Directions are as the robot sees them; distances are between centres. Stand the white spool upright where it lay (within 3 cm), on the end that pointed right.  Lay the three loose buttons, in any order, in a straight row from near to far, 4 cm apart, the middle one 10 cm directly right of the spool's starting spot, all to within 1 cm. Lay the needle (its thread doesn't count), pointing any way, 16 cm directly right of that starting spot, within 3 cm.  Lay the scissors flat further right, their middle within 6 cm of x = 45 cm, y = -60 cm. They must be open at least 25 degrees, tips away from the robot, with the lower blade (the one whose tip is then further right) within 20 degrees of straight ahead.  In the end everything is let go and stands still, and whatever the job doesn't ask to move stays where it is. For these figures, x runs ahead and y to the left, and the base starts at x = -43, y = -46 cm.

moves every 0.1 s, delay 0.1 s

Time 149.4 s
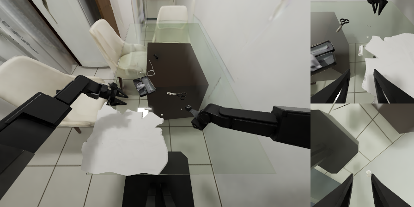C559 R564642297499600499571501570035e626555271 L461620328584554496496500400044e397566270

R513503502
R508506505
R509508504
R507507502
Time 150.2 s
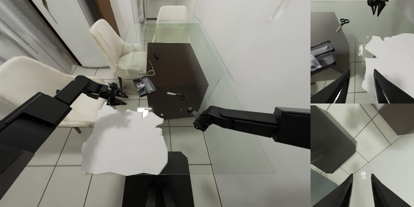C559 R568646298500600501570499572035e627554271 L461620328584554496496500400044e397566270

R500506499
R500505499
R501503499
hold
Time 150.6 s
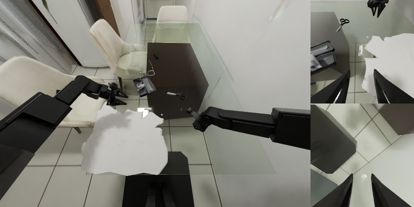C559 R568648297500600500570499572035e626555271 L461620328584554496496500400044e397566270

hold
hold
hold
hold
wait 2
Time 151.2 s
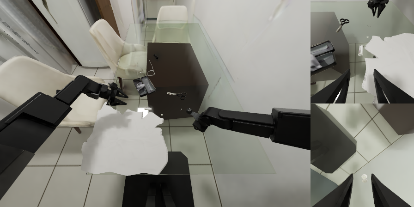C559 R568648297501600500569499572035e626555271 L461620328584554496496500400044e397566270

hold
R502501502
R504503502
R504505502
R503506501
R502504500500501500488
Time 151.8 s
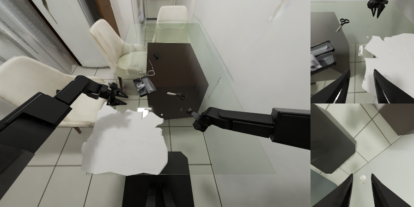C559 R569649297500600501569499573035e626555271 L461620328584554496496500400044e397566270

R502504500500501500488
R503502499500501499483
R503501498499501499490
R503501498499501499490
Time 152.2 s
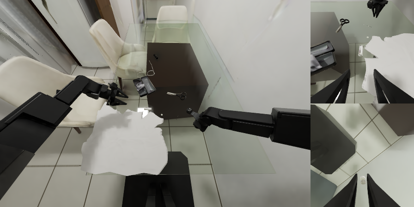C559 R568649298500600501569499573015e626555271 L461620328584554496496500400044e397566270

R502501498
R502491498
R502482498
R493468503501498501500
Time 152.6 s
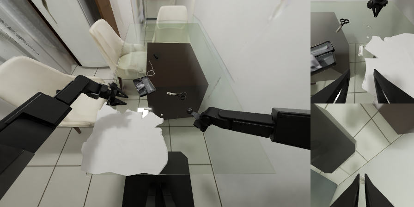C559 R569648297502600500569499572009e626555271 L461620328584554496496500400044e397566270

R488456508501496502500
R475467517502492503500
R467483521502489503500
R462494521501488502500e478511521
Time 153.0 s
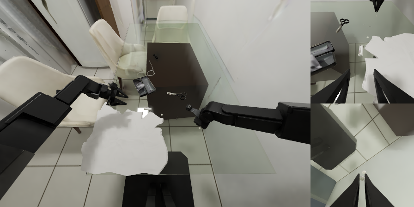C559 R564638299501600499563500577009e626551274 L461620328584554496496500400044e397566270

R464497525502489501500e475511522
R469498526502491500500
R471497528502491500500
R481496521502495500500
